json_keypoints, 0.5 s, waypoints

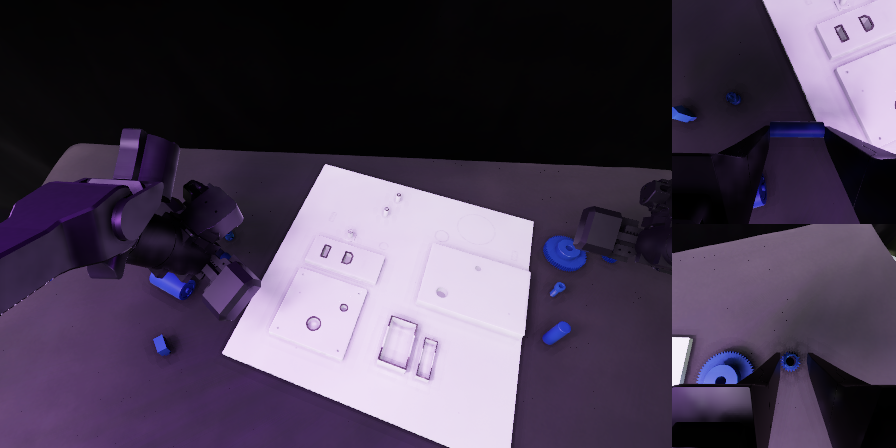R 490 -395 42, 55 -16 -82, -29 -96 0, 25. L 413 197 61, 33 -28 -90, -65 -76 -1, 47. Camera 153 27 540, 58 4 -82, 6 -100 0
{"right": {"points": [424.6, -375.0, 140.8, 496.4, -373.2, 42.1, 483.6, -416.0, 42.1]}, "left": {"points": [372.5, 230.7, 168.7, 390.7, 171.7, 60.4, 434.6, 222.5, 60.9]}}

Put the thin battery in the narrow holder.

{"right": {"points": [424.0, -376.6, 141.0, 496.4, -374.1, 42.7, 484.3, -417.0, 42.9]}, "left": {"points": [371.1, 224.9, 178.8, 389.0, 167.5, 70.2, 431.9, 215.0, 71.0]}}
